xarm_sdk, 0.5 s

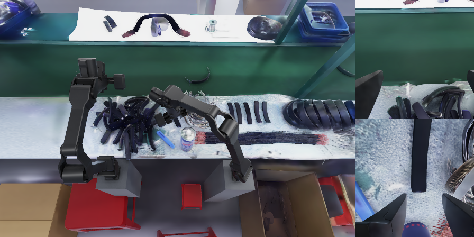R 254 0 90, 12 -13 -98, 41 -90 17, 36. L 355 308 279, 78 1 -63, 1 -100 -1, 86. Camera -190 6 963, 46 -1 -89, 1 -100 2
right.set_servo_cartesian([254.4, 0.2, 90.3, 170.2, -2.9, 24.8])
right.set_gripper_position(358)
left.set_servo_cartesian([354.7, 307.5, 278.9, -179.4, -51.0, -0.1])
left.set_gripper_position(850)

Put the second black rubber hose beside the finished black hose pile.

right.set_servo_cartesian([256.9, -3.5, 52.7, 170.4, -2.6, 24.1])
right.set_gripper_position(364)
left.set_servo_cartesian([354.7, 307.5, 278.9, -179.4, -51.1, -0.2])
